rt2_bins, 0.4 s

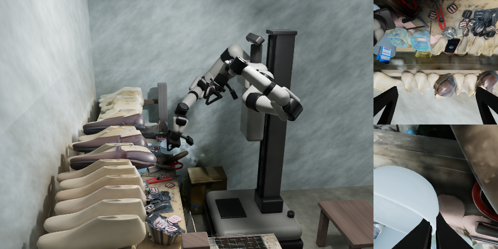R 443 3 58, 34 -30 -89, -1 95 -33, 4. L 276 247 407, 57 -3 -82, 2 100 -2, 89. Camera 512 1806 859, -9 -94 -34, -100 9 0

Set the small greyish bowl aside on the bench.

0 128 132 116 129 128 127 255 128 128 128 128 128 128 2
